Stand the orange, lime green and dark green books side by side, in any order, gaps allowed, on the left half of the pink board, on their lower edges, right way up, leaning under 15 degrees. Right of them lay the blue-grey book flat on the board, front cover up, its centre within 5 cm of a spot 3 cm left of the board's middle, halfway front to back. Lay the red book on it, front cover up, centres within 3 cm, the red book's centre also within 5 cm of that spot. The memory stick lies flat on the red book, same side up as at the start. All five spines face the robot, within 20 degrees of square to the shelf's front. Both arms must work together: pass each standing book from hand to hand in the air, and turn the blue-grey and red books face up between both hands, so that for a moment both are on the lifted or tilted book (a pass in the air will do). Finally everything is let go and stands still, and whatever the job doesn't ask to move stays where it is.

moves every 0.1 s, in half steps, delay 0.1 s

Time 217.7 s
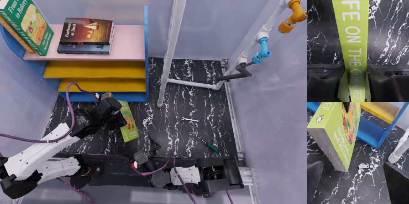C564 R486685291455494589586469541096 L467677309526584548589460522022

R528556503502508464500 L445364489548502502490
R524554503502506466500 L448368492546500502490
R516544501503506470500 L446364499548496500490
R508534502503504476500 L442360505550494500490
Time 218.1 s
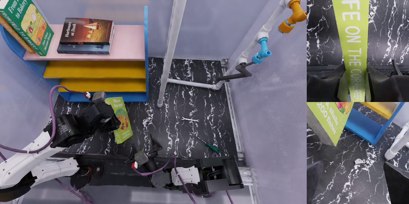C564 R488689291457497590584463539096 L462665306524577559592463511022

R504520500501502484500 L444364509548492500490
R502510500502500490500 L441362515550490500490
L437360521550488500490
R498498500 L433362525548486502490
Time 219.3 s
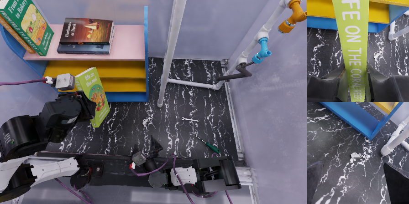C564 R489693291458500591581454538096 L443631314508550586598479503022

R496494500 L426408505528498503490
R496494500 L430406499530502503490
R496494500 L416392502534502500490
R496494500 L434394497536502494490
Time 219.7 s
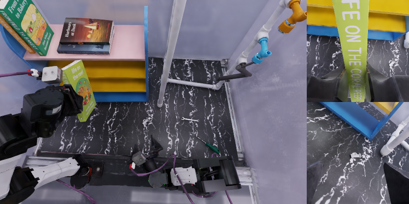C564 R489693291458500591581454538096 L432627318499548588599490507022

R496494500 L442384495544508494490
R498494500 L452376494550512498490
R498494500 L448366498554510497490
R498494502 L446350503562508501490
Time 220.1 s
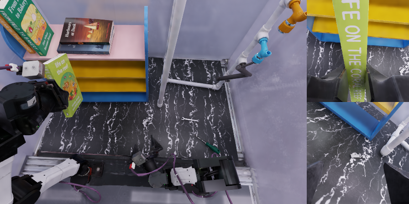C564 R489693291458500591581454538096 L420621320494543590599494510022

R498494502 L458336504570514503490
R500496502 L482350499564518501490
L494350496564520503490
L500346496566522505490
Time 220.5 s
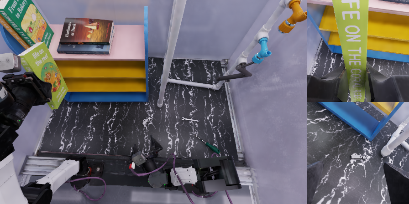C564 R489692291458500591581455538096 L410614323489533594599495514022

L494340496568520507490
L496350490564514507490
R500500504 L508352492563518511490
L516358489561520513490
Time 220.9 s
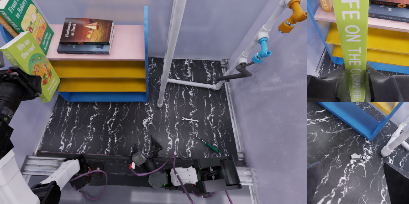C564 R489692291458500591581455538096 L404608326489523597599492513022

L511364487557516513490
L505370486555512515490
R500500502 L511378483551514516490
L511384481547514516490
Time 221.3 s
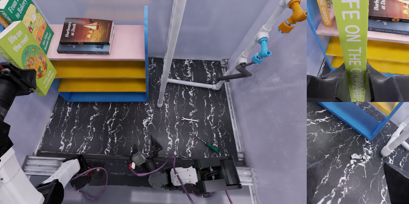C564 R489692291458500591581455538096 L403602328492513599599492509022

L511388479545512516490
L515394479543512516490
L517394477543512518490
L515392473543510518490
